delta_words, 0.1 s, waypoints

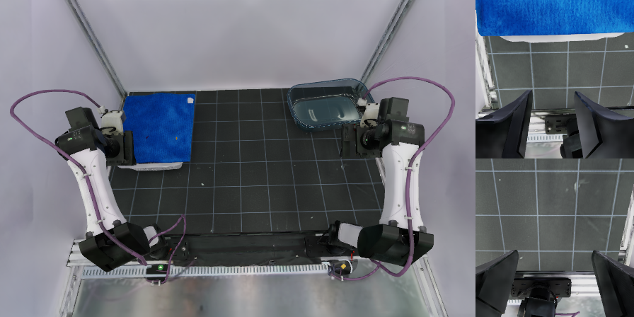R 369 714 425, -1 87 49, 100 -1 2, 86. L -362 709 401, 3 87 50, 100 -3 1, 49. Camera 954, -1 87 50, 100 1 0

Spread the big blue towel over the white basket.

R right 0 tipaway 0 L right 2 up 1 near 8 tipnear 1 ccw 1 tipleft 1 open 1
